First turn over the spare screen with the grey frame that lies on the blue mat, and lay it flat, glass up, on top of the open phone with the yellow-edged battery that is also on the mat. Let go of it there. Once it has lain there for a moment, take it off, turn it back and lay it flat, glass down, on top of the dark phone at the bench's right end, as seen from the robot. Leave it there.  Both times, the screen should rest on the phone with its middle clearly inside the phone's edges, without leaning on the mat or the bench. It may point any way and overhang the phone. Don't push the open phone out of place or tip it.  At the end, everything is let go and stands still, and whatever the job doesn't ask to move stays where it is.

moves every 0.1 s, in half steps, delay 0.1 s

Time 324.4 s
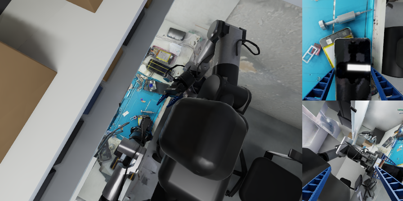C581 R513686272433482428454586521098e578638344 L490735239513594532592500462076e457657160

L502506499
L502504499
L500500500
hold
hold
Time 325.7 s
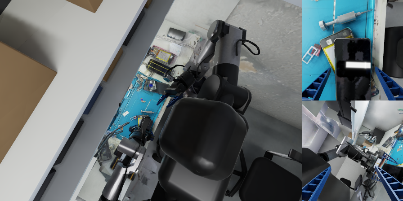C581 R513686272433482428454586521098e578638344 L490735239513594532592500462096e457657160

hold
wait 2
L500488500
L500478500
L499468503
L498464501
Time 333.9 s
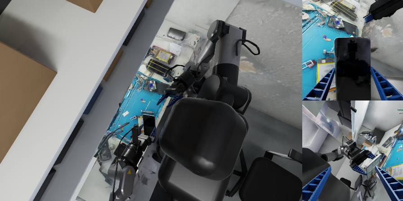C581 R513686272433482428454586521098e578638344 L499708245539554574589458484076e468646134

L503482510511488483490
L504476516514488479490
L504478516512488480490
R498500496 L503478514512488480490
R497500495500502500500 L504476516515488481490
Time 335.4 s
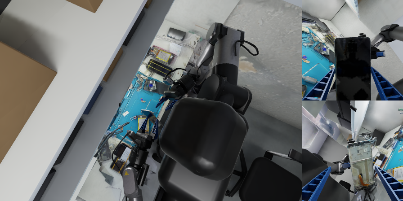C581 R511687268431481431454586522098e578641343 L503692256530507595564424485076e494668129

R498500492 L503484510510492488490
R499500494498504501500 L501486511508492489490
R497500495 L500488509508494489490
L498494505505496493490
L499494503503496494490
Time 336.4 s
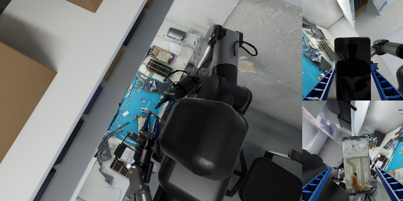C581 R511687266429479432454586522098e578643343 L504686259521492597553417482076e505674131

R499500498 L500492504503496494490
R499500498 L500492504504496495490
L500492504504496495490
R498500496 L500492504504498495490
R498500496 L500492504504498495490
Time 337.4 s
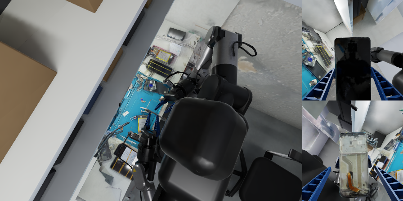C581 R510687265429478434453586522098e578645342 L505683261514484598546414479076e512677133

hold
hold
hold
R498500496
R496500493
R496500493
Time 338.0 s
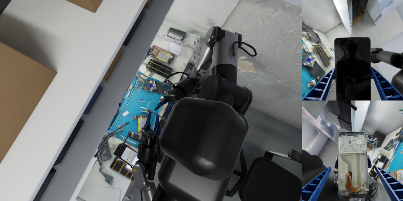C581 R510687264428478434454586522098e578645342 L505683261514483598546414479076e512678133

R496500493
R497500495
R497500495
R496500493
R496500493
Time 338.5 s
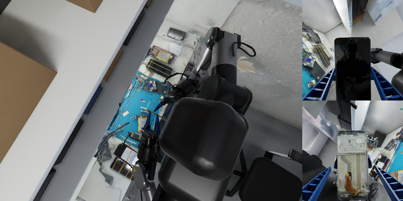C581 R509687262428478434454586522098e577646342 L505683261514483598546414479076e512678133

R496500493
R497500495
R499500494
R497500495
R496500493
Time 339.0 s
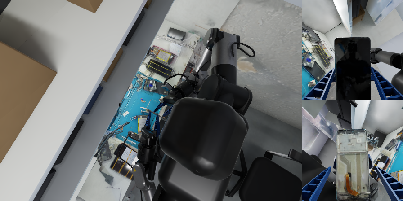C581 R508687261428478434454586522098e577647342 L505683261514483598546414479076e512678133

R496500493
R497500495
R497500495
R496500493
R498500492
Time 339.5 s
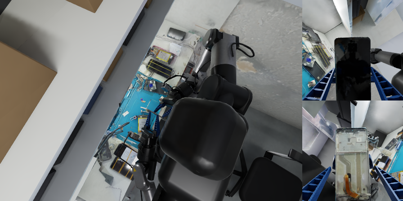C581 R508687259428478434454586522098e576648341 L505683261514483598546414479076e512678133

R498500492
R497500495
hold
hold
R500498500500502500470
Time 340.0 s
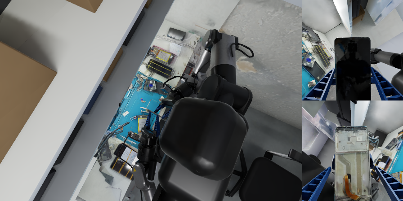C581 R507687258428478434454586522098e576649341 L505683261514483598546414479076e512678133

R500498500500502500470
R500500500500500500481
R500502500500500500493
R500500500500500500493
R500500500500500500493
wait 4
L500500500500500500523
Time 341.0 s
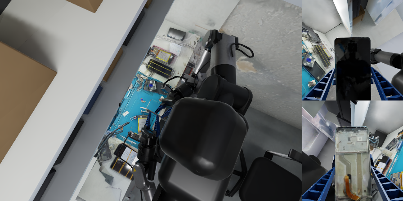C581 R507687258428478434454586522076e576649341 L505683261514483598546414479076e512678133

L500500500500500500523
L500500500500500500516
hold
hold
hold
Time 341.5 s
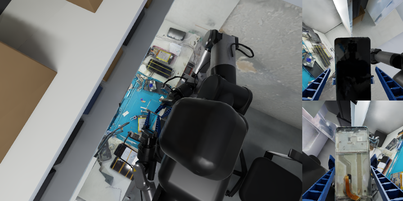C581 R507687258428478434454586522076e576649341 L505683261514483598546414479097e513677133

hold
L494500489
L489500479
R502504512503502496490 L488502477
R503506523507504492490 L490504480
R502506530509504491490 L491504482
R501502520504502495490 L494504488
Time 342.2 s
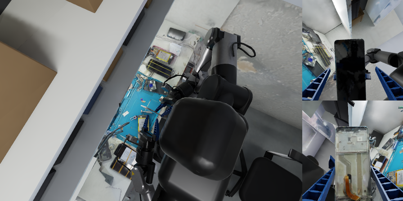C581 R507688261426482435457587525076e578646342 L503682257514483597546414478097e513676131

R501504520506502495490 L496504493
R503506523507504492490 L497502495
R502506530509504491490 L497502495
R502506530509504491490 L497504495
R502506530509504491490 L497504495
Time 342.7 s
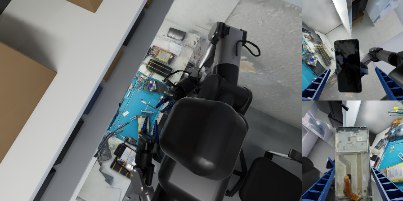C581 R508690267424491436463587532076e580639343 L502682255514483597546414478097e513675130

R503504528507504492490 L497504495
R503504528508504494490 L498502496
R503506528510504493490
R502506530509504491490
R502504530509504491490
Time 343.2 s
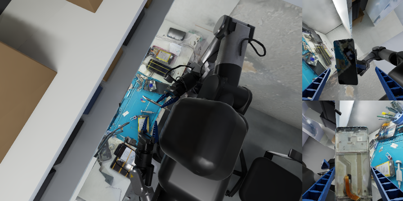C581 R509692274422502438471587540076e582631344 L501683255514483598546414478097e514674130

R502506530509504491490
R502506530509504491490
R502502521506504495490
R501502520506504495490
R501504524507504492490
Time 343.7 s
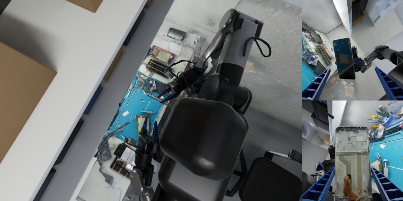C581 R510693281420512441478586546076e585623343 L501683255514483598546414478097e514674130

R502506530509504491490
R502504530510504493490
R502504530508504494490
R500504531508504494490
R500502522506502495490
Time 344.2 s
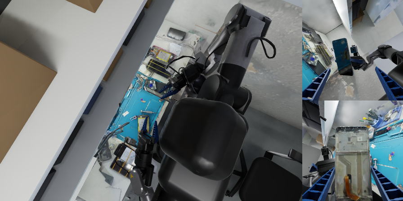C581 R511695288419522445486584553076e586617342 L501683255514483598546414478097e514674130

R500502522506504495490
R501504524508504494490
R501504529510504493490
R500502530510504493490
R500504531510504493490
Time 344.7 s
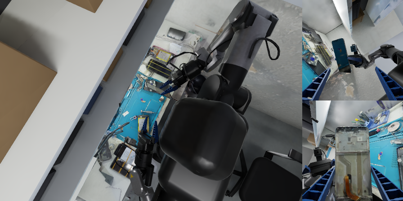C581 R512697294420531449494581559076e588611341 L501683255514483598546414478097e514674130

R502504530508504494490
R501502524506502495490
R501502524506502495490
R503504528508502494490
R504506529510504493490
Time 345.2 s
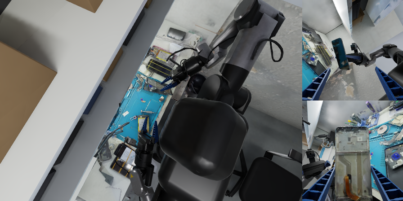C581 R513698301420539454500577564076e589607339 L501683255514483598546414478097e514674130

R502504530510504493490
R502502530508504494490
R502502530508502494490
R504506529508502494490
R502504521507502496490
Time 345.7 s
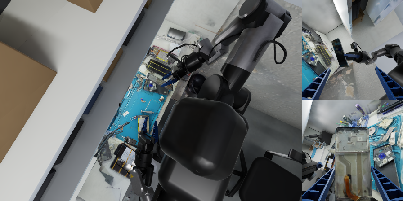C581 R514700308422547459508572569076e590602337 L501683255514483598546414478097e514674130

R503502523505502497490
R503502528506502495490
R505504531508502494490e490482498
R505504531509502495490e487484497
R513510529507504492490
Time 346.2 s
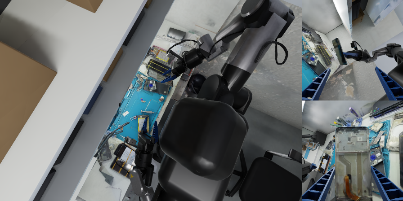C581 R515701314423553463512568572076e590599336 L501683255514483598546414478097e514674130

R511510530507504492490
R508506532508504494490
R508506532508504494490
R506504520504502495490
R506504520504502495490
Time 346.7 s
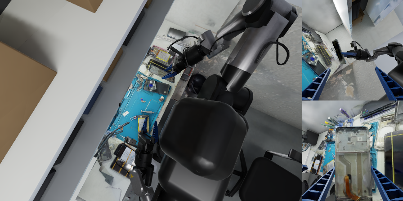C581 R517703321426559469518563576076e589597335 L501683255514483598546414478097e514674130

R508506525504502495490e485490501
R509506531506502495490e483488502
R513510529505502493490
R511508530507502492490
R508506529508502494490
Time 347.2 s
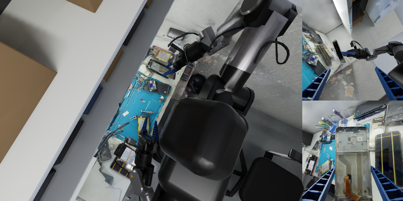C581 R519704327428564473522559578076e587595335 L501683255514483598546414478097e514674130

R508506529506502495490
R509506531506504495490e483490502
R508504520504502495490e480490501
R509506518504502495490
R510506524504502495490
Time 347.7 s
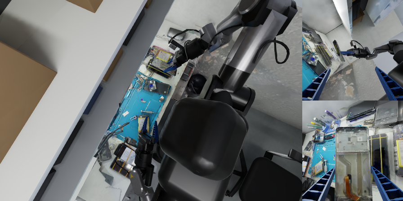C581 R521705333430568477526554580076e584593335 L501683255514483598546414478097e514674130

R511506530506502495490
R511506530506502495490
R508506529506502495490e477492503
R509506531506502495490e472492503
R515510528505502493490
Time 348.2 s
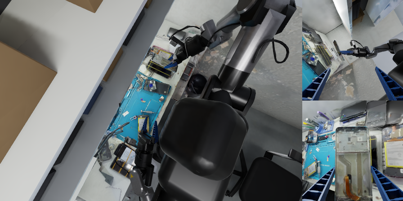C581 R522707340432571482530549582076e582592336 L501683255514483598546414478097e514674130

R515510528505502493490
R507504519504502495490
R506504520504502495490
R507504523504502495490e475494504
R508506529506502495490e469494505
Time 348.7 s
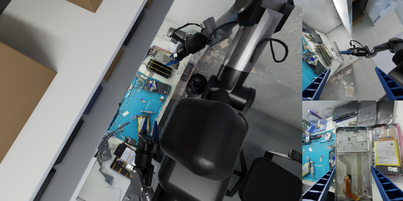C581 R525708346435575486533544583076e580592336 L501683255514483598546414478097e514674130

R515510528505502493490
R515508528505502493490
R511506530505502493490
R510506528506502495490
R510506528506502495490e471498504
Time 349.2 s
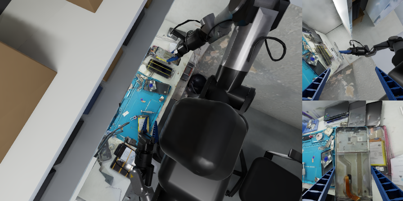C581 R527710353439579491537539584076e576591337 L501683255514483598546414478097e514674130

R507504519e464498505
R511508517503500494490
R512508523503502494490
R509506531506502495490
R509506531506502495490e475502504
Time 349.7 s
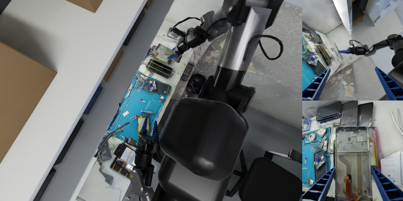C581 R529711359442581495540534585076e571591337 L501683255514483598546414478097e514674130

R510506528506502495490e469502505
R514510527505502493490
R512510528505502493490
R508506529506502495490
R505504518e472504503
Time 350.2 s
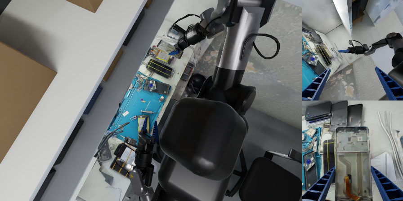C581 R532713366446584500544527586076e567592338 L501683255514483598546414478097e514674130

R506504517503502496490e468506503
R512508523503502494490
R513508529505502493490
R510508528506502495490
R509508527506502495490e475508504
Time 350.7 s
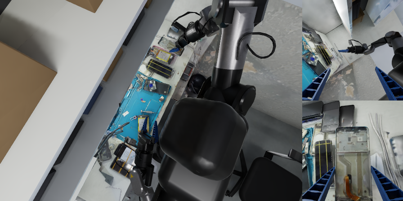C581 R534714372449586505546523586076e563593339 L501683255514483598546414478097e514674130

R510506528506502495490e471510504
R512508528505500493490
R512508528505502493490
R506504517
R505504518503502496490
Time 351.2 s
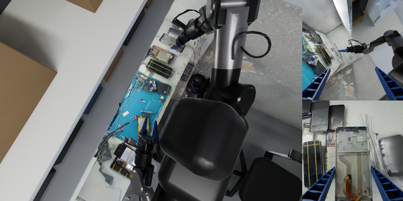C581 R536715379454588510549516586076e559595340 L501683255514483598546414478097e514674130

R507506526504502495490e475512504
R508508529506502495490e471514504
R511508526506500495490
R511506521504500495490
R508506520504502495490
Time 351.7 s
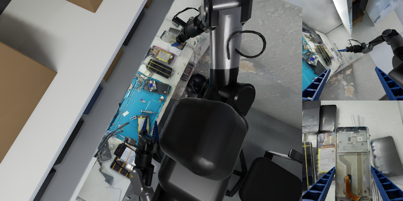C581 R538716385457589514550511586076e555597340 L501683255514483598546414478097e514674130

R507506519e480512501
R505504518503502496490e476512501
R506506517503500494490
R506504515
R503502510
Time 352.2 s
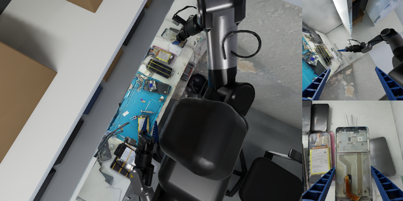C581 R540717389460590517552507585076e552599341 L501683255514483598546414478097e514674130

R504504507502502499490
R502504508
R503504510502502499490e480510501
R505502509e478510500
R506504508502500495490
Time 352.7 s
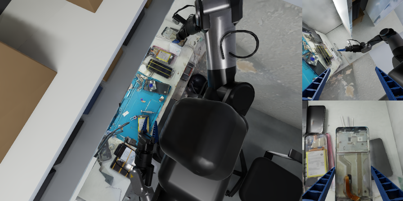C581 R540718391460590519553506585076e551600341 L501683255514483598546414478097e514674130

R507504510
R502502508
R504502507502500499490
R503502505
R502502508502500499490
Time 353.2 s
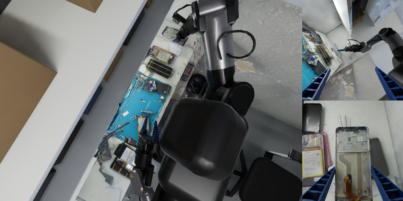C581 R541718393463591520553503585076e549602341 L501683255514483598546414478097e514674130

R502502508e487508500
R504502507502502499490e484508499
R505504506
R505504506503500496490
R504502507
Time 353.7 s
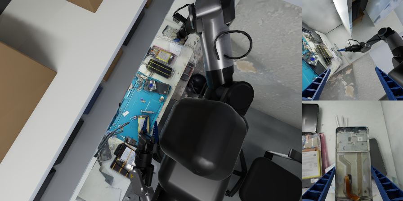C581 R542719395464591521554502584076e547603341 L501683255514483598546414478097e514674130

R500502504
hold
hold
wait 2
R500502500
R502504504
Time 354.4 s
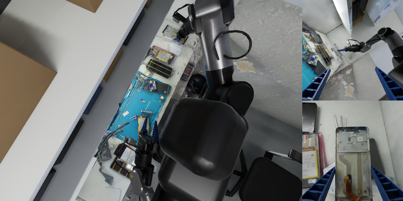C581 R542719396464591522554501584076e547604341 L501683255514483598546414478097e514674130

R503504505
R504506507
R503506505
R505506504
R505504504
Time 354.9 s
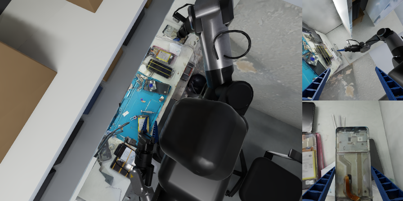C581 R542720397464591522553501585076e547605342 L501683255514483598546414478097e514674130

R505504506e492512502
R504504507e489514501
R505506506
R505506506
R503506505
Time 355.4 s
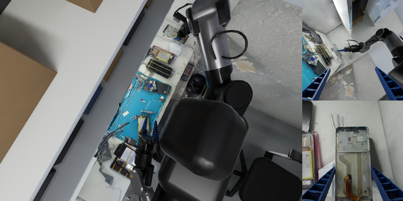C581 R543721398464591522553501585076e547608342 L501683255514483598546414478097e514674130

R504504507
R504504507
R503504505
R503506505
R505506506
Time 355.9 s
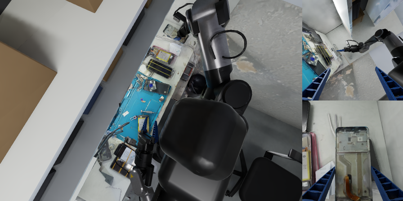C581 R543722400464591522553501585076e547609343 L501683255514483598546414478097e514674130

R505506506
R505504504
R505504504
R505504504e492514502
R505506506e491514500
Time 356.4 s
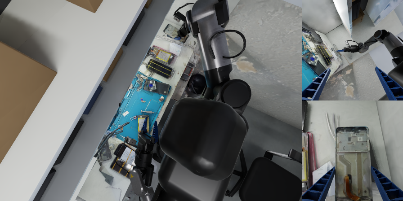C581 R544723401464591522553501585076e548611343 L501683255514483598546414478097e514674130

R505506506
R504506507
R501504506
R503504505
R503506505
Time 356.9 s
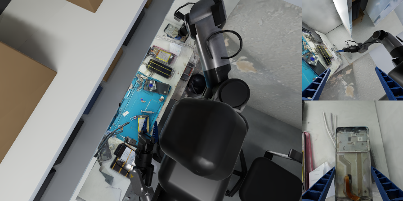C581 R545724403464591522553501585076e547614344 L501683255514483598546414478097e514674130

R504506507
R505506506
R505504506
R505504504
R505504504
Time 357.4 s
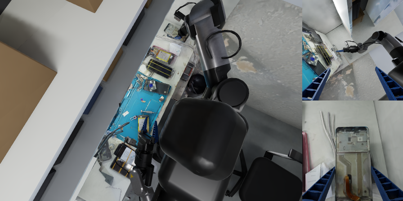C581 R545726404464591522553501585076e548616344 L501683255514483598546414478097e514674130

R505506506
R504504507e491516500
R503506505
R505506504
R505506504
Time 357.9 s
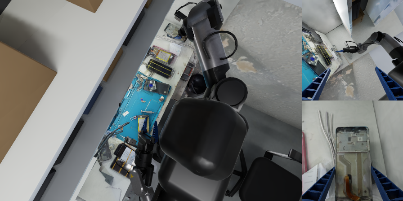C581 R546727405464591522553500585076e547619344 L501683255514483598546414478097e514674130

R501506506
R501508506
R503506505
R503506505
R503506505
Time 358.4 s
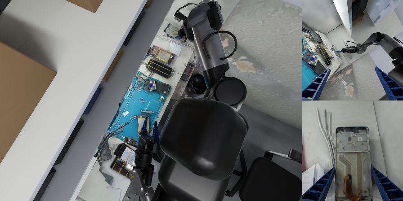C581 R546728406464590522553500585076e548621345 L501683255514483598546414478097e514674130

R504508503
R502508504
R502506504
R502504504
R502504504
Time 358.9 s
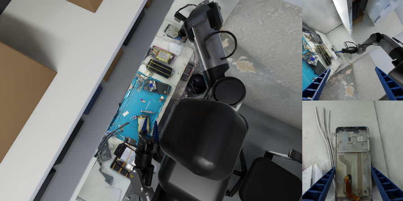C581 R546730406464590522553500585076e548622345 L501683255514483598546414478097e514674130

R502504504
R502504504
R504504503
R504502503
R502502504
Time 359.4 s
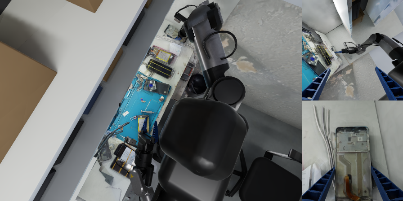C581 R546731406464590522553500585076e549623345 L501683255514483598546414479097e514674130

R502504504
R501504502
R501504502
R501504502
R501504502
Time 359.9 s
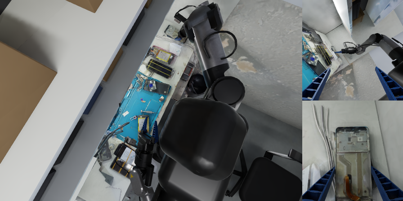C581 R546732406464591522553500585076e549623345 L501683255514483598546414479097e514674130

R501504502
R501504502
R500500500500500500490
hold
hold
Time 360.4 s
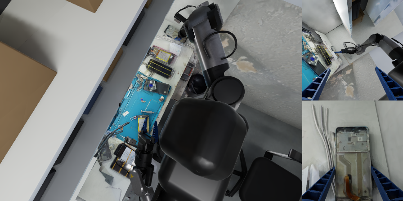C581 R546732406464590523553500585076e549624345 L501683255514483598546414479097e514674130

hold
R500498500
hold
R501498502500500500514
R501498502500500500509
R500498500500500500506
hold
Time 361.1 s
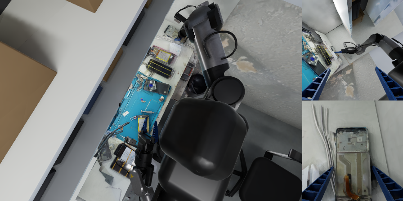C581 R546732406464590523553500585086e549623345 L501683255514483598546414479097e514674130

hold
hold
R500488500
R500476500
R499456494
R499444485
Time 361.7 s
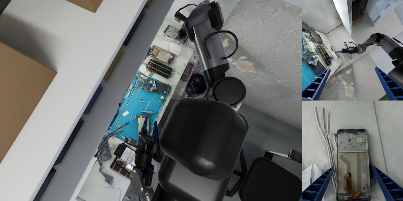C581 R547729406464591523553500585085e549620345 L501683255514483598546414479097e514674130

R498438474501500502517
R495436464501500502517
R495460478501500502510
R493484495
R496498500
